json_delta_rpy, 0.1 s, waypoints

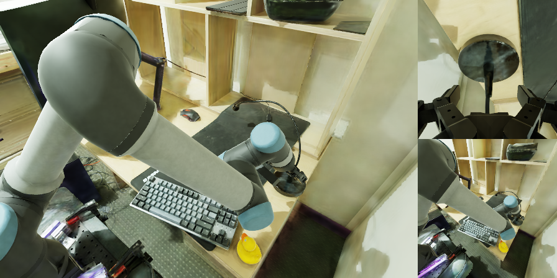R 671 -395 92, 54 -20 -81, 34 94 0, 81. Camera 106 -467 668, 61 45 -65, 60 -80 0

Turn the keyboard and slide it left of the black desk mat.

{"arm": {"position": {"x": -6.9, "y": 3.3, "z": 10.5}, "rotation": {"roll": 0.0, "pitch": 0.2, "yaw": -0.1}, "grip": 1.00}}
